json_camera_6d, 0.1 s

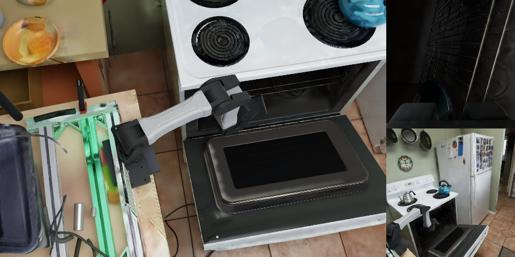R 130 -137 1600, 10 -69 72, 32 71 63, 7. Camera 1173, 0 -36 -93
{"arm": {"position": [0.130, -0.137, 1.600], "rotation": [0.942, -0.169, -0.291, 0.322, 0.705, 0.632], "gripper": 0.007}}

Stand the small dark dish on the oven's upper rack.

{"arm": {"position": [0.129, -0.163, 1.619], "rotation": [0.951, -0.127, -0.283, 0.283, 0.726, 0.627], "gripper": 0.000}}
